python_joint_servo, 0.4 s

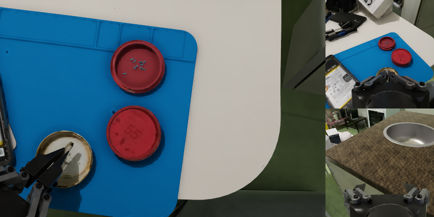R joints -132 50 110 123 51 -36 -55, 296 -441 236, 74 32 -59, 40 -92 0, 90. L joints 147 -52 -72 -133 -29 10 27, 208 293 34, 57 -41 -71, -58 -81 0, 5. Camera 167 188 715, 13 1 -99, 2 -100 -1
right.servo_j([-2.303, 0.877, 1.917, 2.145, 0.890, -0.624, -0.962])
right.gripper.move(0.090)
left.servo_j([2.560, -0.905, -1.249, -2.315, -0.508, 0.171, 0.471])
left.gripper.move(0.005)

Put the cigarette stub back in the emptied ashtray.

left.servo_j([2.545, -0.896, -1.210, -2.285, -0.487, 0.144, 0.461])
left.gripper.move(0.001)
